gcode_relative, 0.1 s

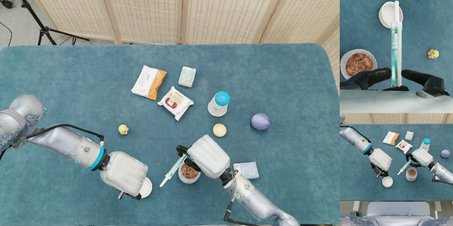R 363 -59 142, 2 60 -80, 52 68 51, 14, tips -7 105 100, -29 121 128, -32 79 85, -47 75 75, -63 69 70. L 268 102 168, -25 25 -94, -48 -87 -10, 10, tips -2 100 104, 19 116 136, 27 74 102, 42 71 88, 56 65 74. Camera 219 -23 846, 37 1 -93, 1 -100 0

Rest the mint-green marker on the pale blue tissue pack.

T1 G91 G1 X-0.5 Y-10.7 Z-2.0 A-0.2 B0.8 C-0.2 S0.0
T2 G91 G1 X1.6 Y-2.6 Z-5.5 A-0.5 B0.2 C0.9 S0.0
